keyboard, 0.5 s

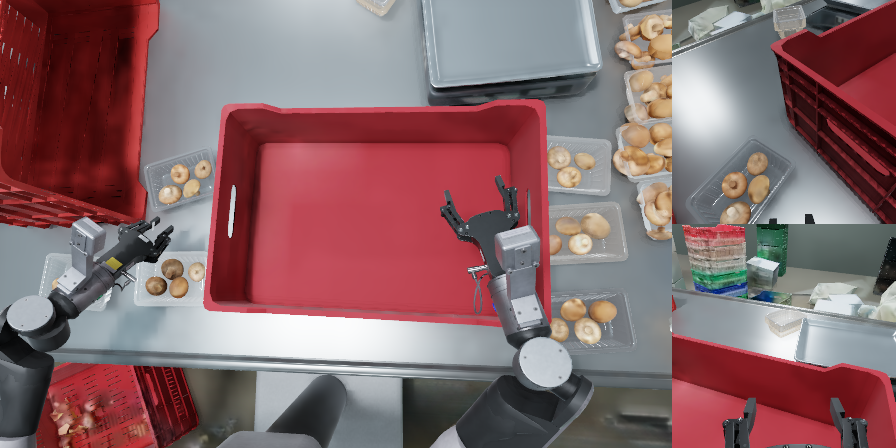R 132 657 159, -22 26 94, 97 -3 24, 70. L -448 791 139, 38 62 68, 82 11 -56, 27. Camera 937, -12 98 17, 99 12 0

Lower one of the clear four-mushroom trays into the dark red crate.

L> a43 r13 s63 i4 e29 j11 x1
